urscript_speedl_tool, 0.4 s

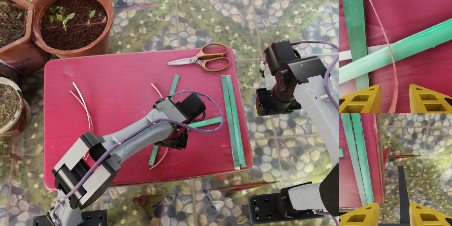R 275 881 284, 0 100 -1, 100 0 10, 26. L -1 990 220, -1 100 -2, 98 1 -18, 24. Camera 1013, 0 95 30, 100 0 0

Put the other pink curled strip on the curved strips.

speedl(in_tool([0.001, 0.000, 0.000, 0.00, 0.01, 0.00]), a=5) # right
rq_move(181) # right
speedl(in_tool([0.001, 0.000, -0.001, 0.00, 0.00, 0.00]), a=5) # left
rq_move(188) # left
